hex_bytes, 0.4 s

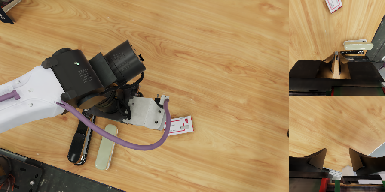R 358 677 44, -5 94 33, 99 0 17, 82. L -71 686 90, 29 94 -15, -30 -6 -95, 11. Camera 759, 0 99 17, 100 0 0

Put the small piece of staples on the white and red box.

80080080080080080000DAB48478F9843809759FFF
